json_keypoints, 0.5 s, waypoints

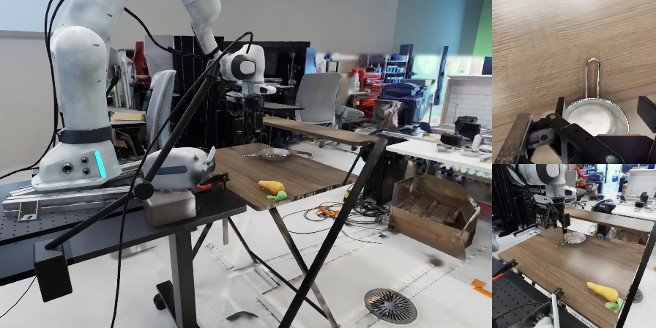R 596 99 102, -1 0 -100, 20 98 0, 83. Camera -54 -945 370, 49 82 -30, 86 -51 0
{"arm": {"points": [597.2, 99.2, 221.8, 586.0, 48.5, 101.8, 606.8, 149.8, 101.7]}}

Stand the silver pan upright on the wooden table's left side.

{"arm": {"points": [601.4, 98.0, 139.4, 594.4, 66.2, 19.3, 606.8, 130.5, 19.4]}}
